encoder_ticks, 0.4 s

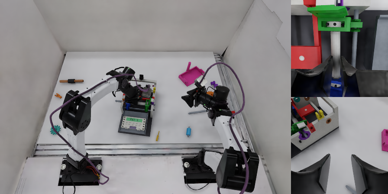R joints -10 62 34 2 -50 -19, 316 -230 179, 69 67 -28, 69 -72 0, 38. L joints -33 113 90 -50 32 61, 327 27 91, -7 -58 -81, -99 14 -1, 16. Camera -170 -14 946, 53 -1 -85, -1 -100 0
1938,2753,2437,2076,1479,1827,38,1678,3338,3074,1477,2415,2748,16

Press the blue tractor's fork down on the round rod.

1938,2753,2437,2076,1479,1827,38,1678,3340,3072,1476,2414,2752,31
